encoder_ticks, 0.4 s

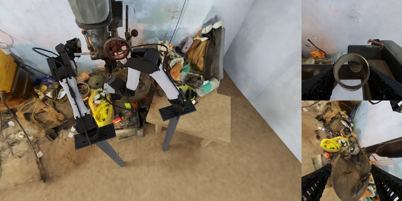R joints 55 124 45 39 22 -33, 315 89 445, 72 36 -59, 69 -37 62, 92. L joints 8 153 106 49 33 -90, 686 241 586, 90 -43 2, -2 0 100, 63. Camera -341 49 1240, 51 -18 -84, -33 -94 0
2670,3462,2563,2493,2297,1678,92,2137,3793,3250,2605,2427,1026,63

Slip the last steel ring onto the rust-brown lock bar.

2662,3478,2598,2453,2299,1559,93,2110,3856,3399,2580,2351,1009,22
